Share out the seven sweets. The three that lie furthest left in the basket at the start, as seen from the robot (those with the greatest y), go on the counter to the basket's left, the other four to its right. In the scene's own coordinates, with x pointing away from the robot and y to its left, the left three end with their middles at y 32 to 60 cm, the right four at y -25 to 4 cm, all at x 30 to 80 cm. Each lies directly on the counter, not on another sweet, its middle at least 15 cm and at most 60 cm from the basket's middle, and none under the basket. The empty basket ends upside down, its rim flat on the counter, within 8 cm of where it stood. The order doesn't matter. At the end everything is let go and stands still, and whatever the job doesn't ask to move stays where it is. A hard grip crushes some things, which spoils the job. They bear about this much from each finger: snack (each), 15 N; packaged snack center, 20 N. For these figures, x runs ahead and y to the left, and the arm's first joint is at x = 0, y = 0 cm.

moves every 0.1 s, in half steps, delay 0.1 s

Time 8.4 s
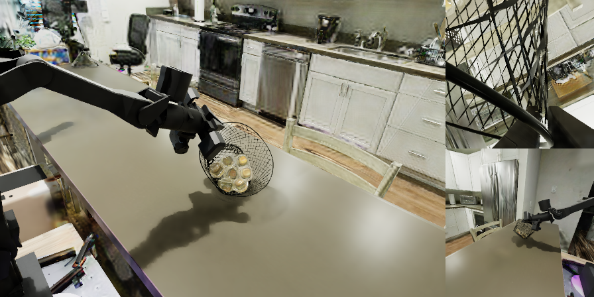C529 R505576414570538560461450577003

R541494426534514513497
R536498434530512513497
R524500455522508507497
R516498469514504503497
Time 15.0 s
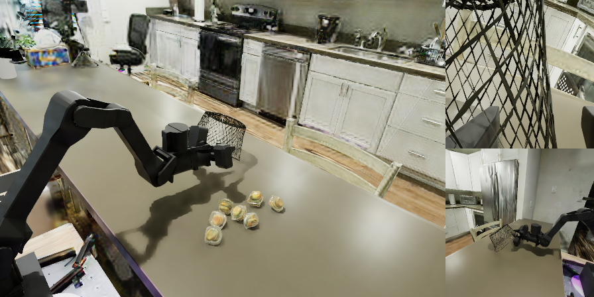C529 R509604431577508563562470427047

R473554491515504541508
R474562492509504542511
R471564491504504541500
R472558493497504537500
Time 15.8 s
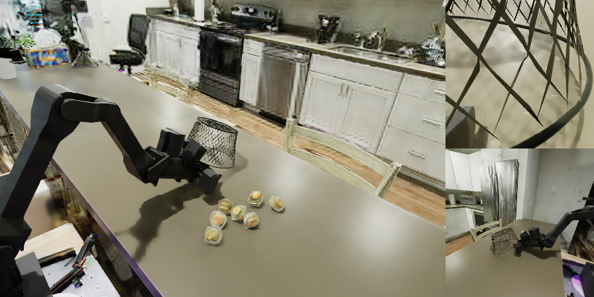C529 R497623426569545557563501422059

R466510476494500506500
R461506469
R460504466
R462504467499500503500
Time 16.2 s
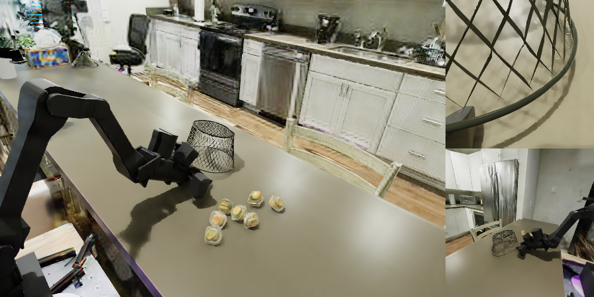C529 R490624421568548556563501423059

R464504471498500505500
R476490470496500506505
R485478471493500509505
R495462468491500510509
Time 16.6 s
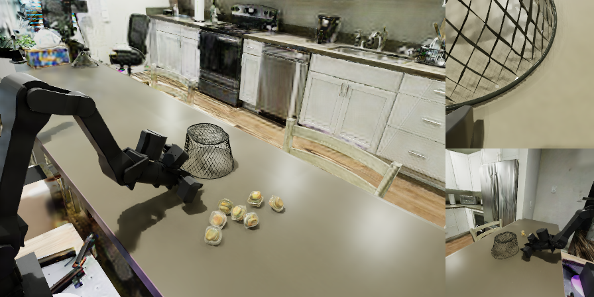C529 R486621416566551555563501422063

R500450464491502510506
R499444456493502509507
R499438451495502508500
R499430443495504508505
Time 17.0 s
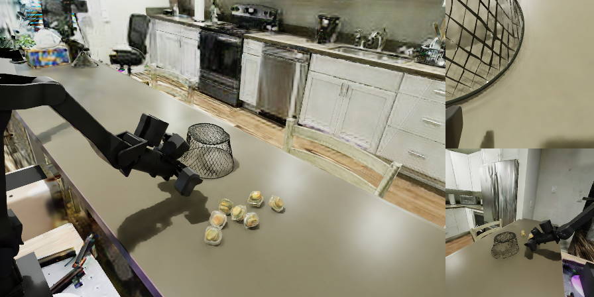C529 R485610408563558551562502421072

R501422438494506506500
R503416431494508506505
R504410428495510508500
R503406425495512508505
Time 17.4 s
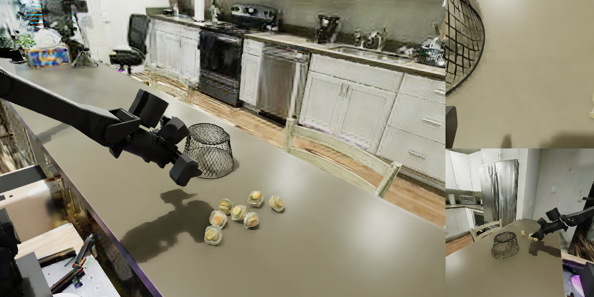C529 R486593395563563545557502418077

R504402422494512506500
R504404422494512506500
R506404421496512508500
R505408426496512508500
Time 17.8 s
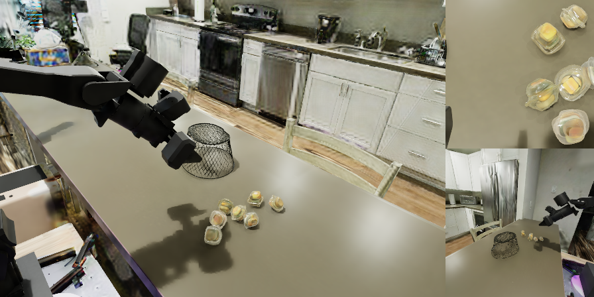C529 R487571377563568537549502413079

R506412430496514506500
R505420437496512506505
R504428441498510505505
R504440452497508503500
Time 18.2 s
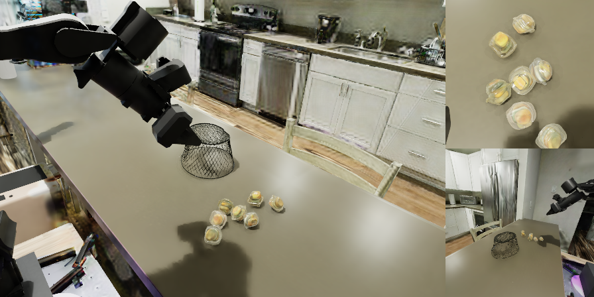C529 R488555365564571530542501409084

R502450459499508503500
R502466471499506503500
R501478480
R500492494
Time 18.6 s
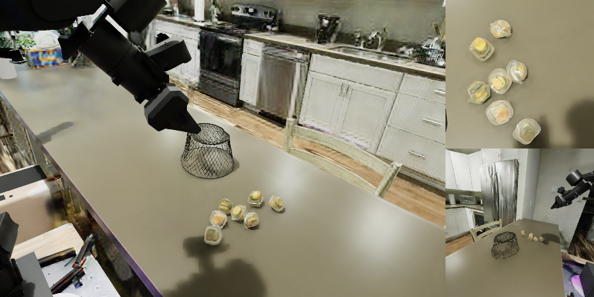C529 R488548360564572527538501408084

hold
hold
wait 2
R506506506499500503500
R514510510
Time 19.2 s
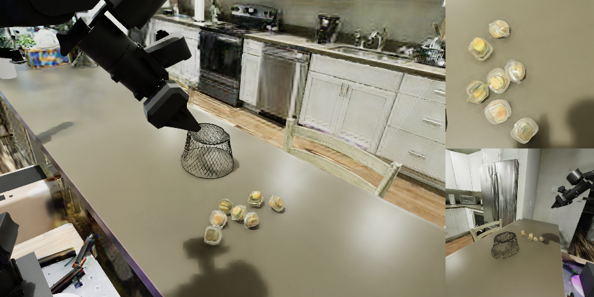C529 R488548360563572527539501408084

R531518521498498505500
R542524527496498508500
R555540540496496512494
R559548547496496512494
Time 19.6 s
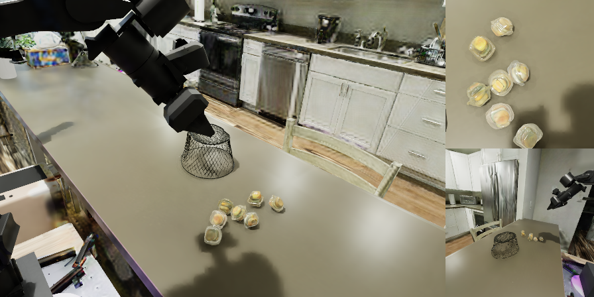C529 R496553365559576527540501408081

R565562555494494513493
R568572558495494515500
R567586563493494515492
R564594564493494515500
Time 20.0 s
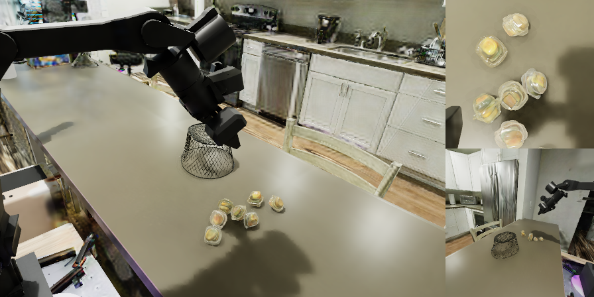C529 R510568377549583525544502410072

R557602564493494515493
R552604562492494513500
R541602555492494513494
R534602552492494513500
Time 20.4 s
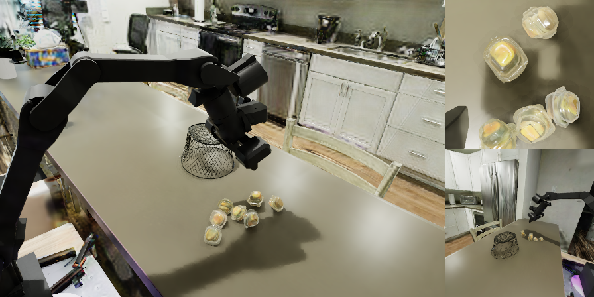C529 R521592390538590522548501412061

R523590541493496511495
R517580534495496508500
R511554524496498506500
R508536516
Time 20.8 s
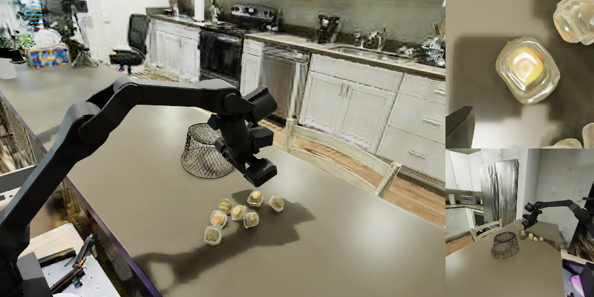C529 R524605396532593520550501413059

R505516507
R501506502
hold
hold
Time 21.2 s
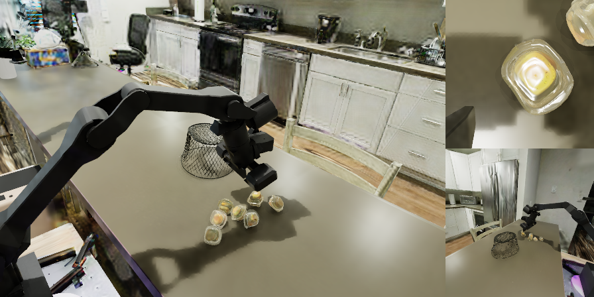C529 R524607397532593519550501413059

hold
R505512502
R510528503
R515546505
R518558508
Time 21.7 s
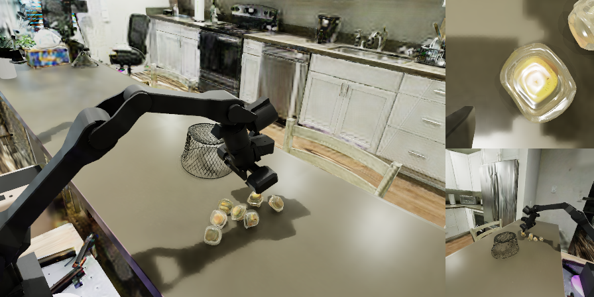C529 R526613398532593519550501413059

R519556510
R516548509
R512532509
R508522505
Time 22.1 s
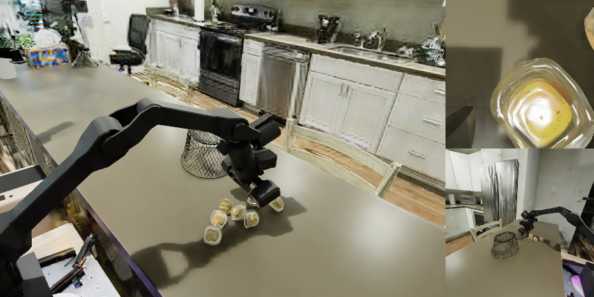C529 R529622399532593519550501413059

R505508502500500500495
R501502502500500500495
R500500500500500500495
R499502498500500500495
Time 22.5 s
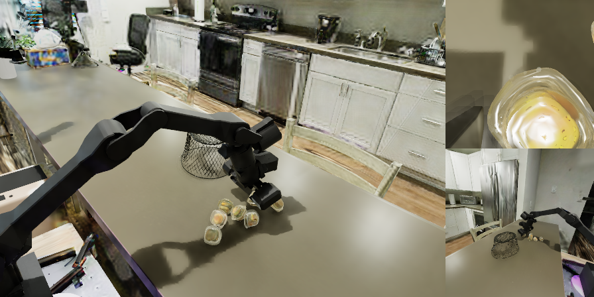C529 R529623400532593519550501413053

R500502500500500500495
R500500500500500500495
R500500500500500500495
R500502500501500502495
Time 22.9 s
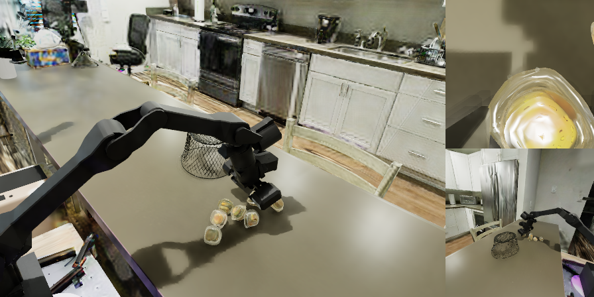C529 R529623400532593519550501413040

R500502500500500500495
R498502501500500500495
R499500498500500500495
R500498500500500500495
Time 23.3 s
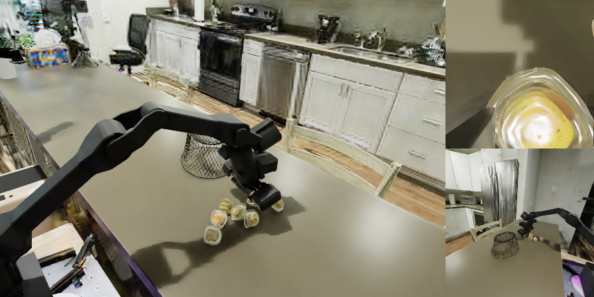C529 R529623399532593519550501413039

R503498501500500500495
R502498499500500500509
hold
hold
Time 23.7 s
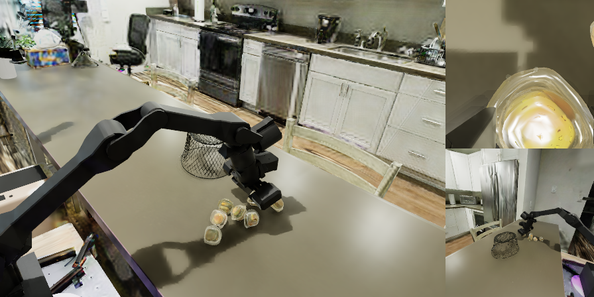C529 R529623399532593519550501413040

hold
hold
R494484500
R487470498
R465448504500496500500
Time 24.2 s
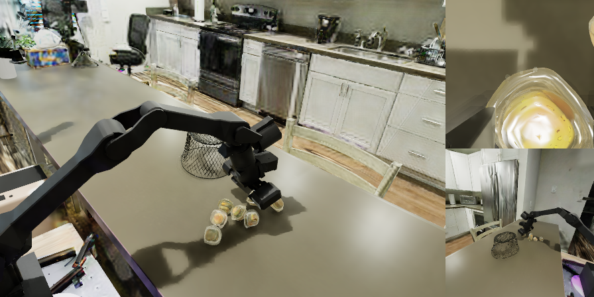C529 R527619399532593519550501413040

R447438513500492500500
R416436533499484503500
R397442546499480503500
R384456555497476503500
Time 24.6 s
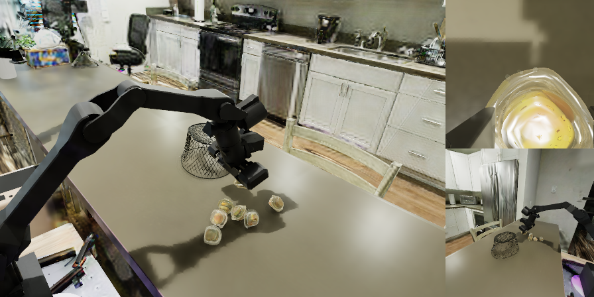C529 R514607405529593522558501418040

R383464557499474503500
R379474559497472503500
R379480559496470501500
R377488559496470501500
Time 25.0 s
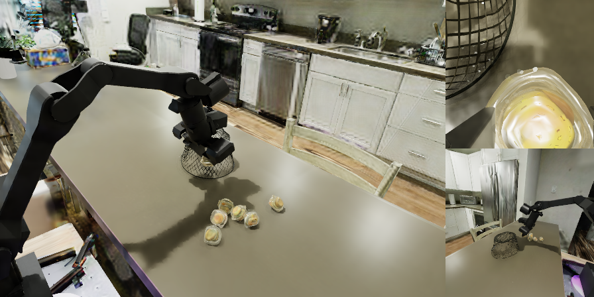C529 R490601417523594526572501431040

R377490559497470503500
R375496560497468503500
R375498560497466503500
R377504559496466501500
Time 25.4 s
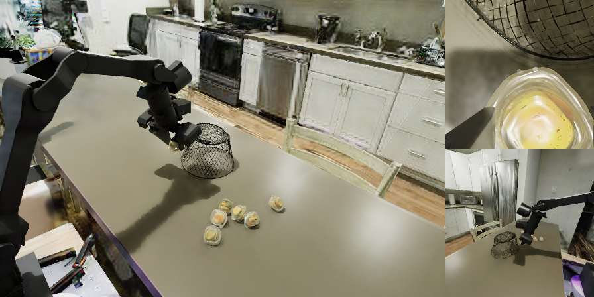C529 R463600431515595528587501451040

R375506560498468501500
R375510560498466501500
R376516558496468501500
R379522559496468501500
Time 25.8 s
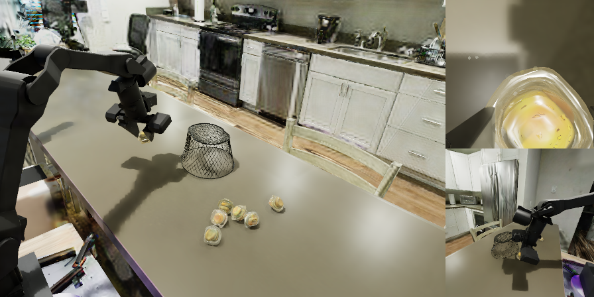C529 R442601442508595529595501469040

R379526559496468501500
R384536555498472501500
R391542552498474501500
R414550544497480499500
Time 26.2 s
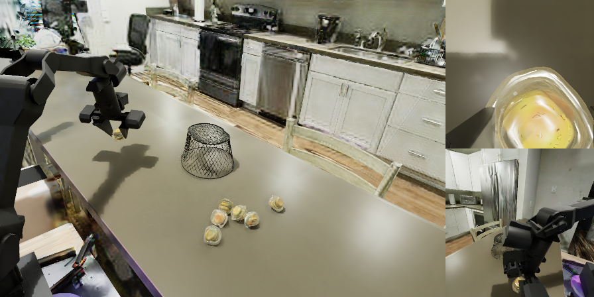C529 R419608453502596528599501489040

R431554538498484501500
R457554528500490500500
R473550525500494500500
R488540515
